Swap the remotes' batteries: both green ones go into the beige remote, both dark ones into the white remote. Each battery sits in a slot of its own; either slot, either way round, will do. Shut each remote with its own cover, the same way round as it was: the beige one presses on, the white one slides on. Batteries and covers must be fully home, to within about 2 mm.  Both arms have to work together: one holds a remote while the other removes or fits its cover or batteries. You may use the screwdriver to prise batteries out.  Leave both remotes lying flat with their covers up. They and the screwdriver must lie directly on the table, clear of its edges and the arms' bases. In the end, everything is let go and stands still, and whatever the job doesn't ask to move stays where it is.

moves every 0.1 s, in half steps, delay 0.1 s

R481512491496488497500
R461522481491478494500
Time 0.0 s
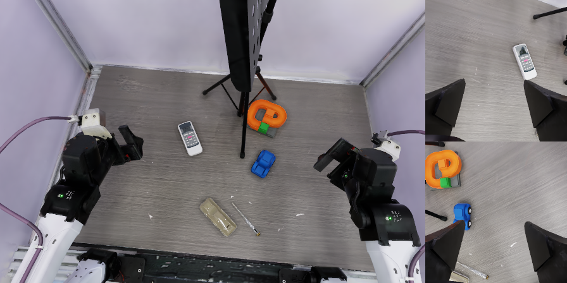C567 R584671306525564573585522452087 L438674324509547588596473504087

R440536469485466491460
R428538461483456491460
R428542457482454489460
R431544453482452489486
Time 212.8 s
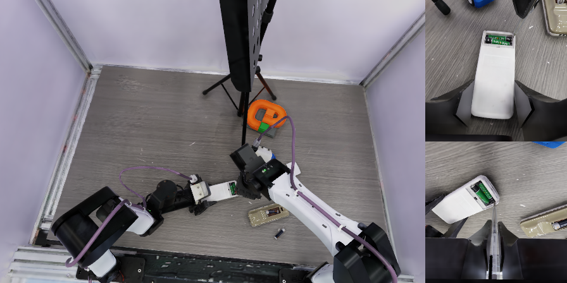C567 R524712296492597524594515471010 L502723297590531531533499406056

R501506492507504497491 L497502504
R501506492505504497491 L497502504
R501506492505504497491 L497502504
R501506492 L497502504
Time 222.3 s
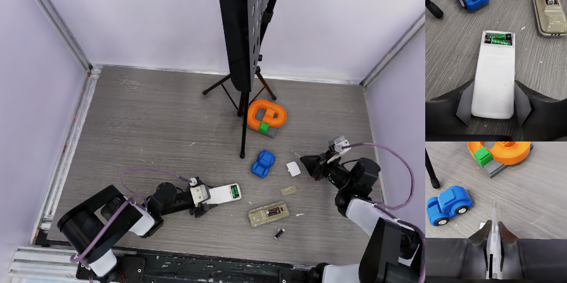C567 R578711327445529578584519551010 L503723295592529528530499404055

R549484557556472492491 L485520505499494508490
R542476552546478490491 L485520505499494508490
R533486542536484490491 L485520505499494508490
R525502529526488492491 L485520505499494508490
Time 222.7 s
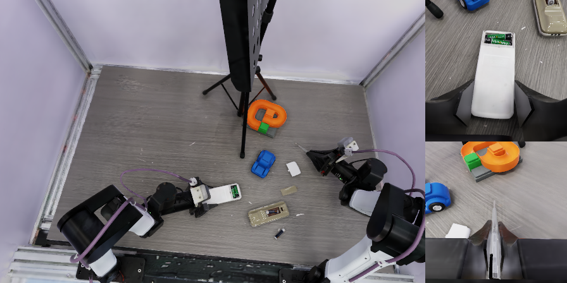C567 R586715334437514577578510562010 L503723295592529528530499404055

R521514520518490493491 L487520506499494508490
R517512517515492495491 L485520505499494508490
R514506515513494494491 L485520505499494508490
R508506512513496494491 L487520506499494508490
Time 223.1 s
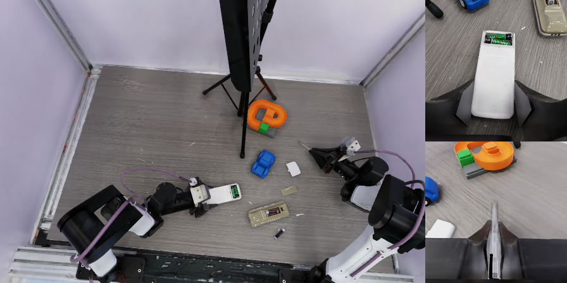C567 R589719337435512575576506564010 L503723295592529528530499404055

R505508507511496496491 L487520506499494508490
R505508507511496496491 L485520505499494508490
R505506507509498495491 L485520505499494508490
R505504505507498497491 L487520506499494508490
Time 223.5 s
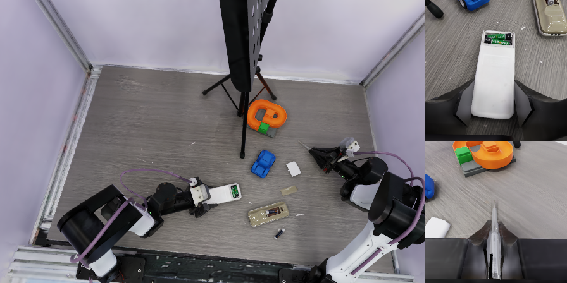C567 R590720338434510575575504566010 L503723295592529528530499404055

R505504505 L485520505499494508490
R505504505 L485520505499494508490
R503504505 L485520505499494508490
R504508503 L485520505499494508490
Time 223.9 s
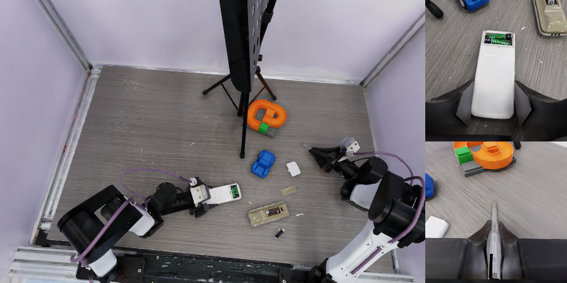C567 R590720338434510574575503567010 L503723295592529528530499404055

R504512503 L487520506499494508490
R504516501 L485520505499494508490
R504518501 L485520505499494508490
R502518500 L485520505499494508490
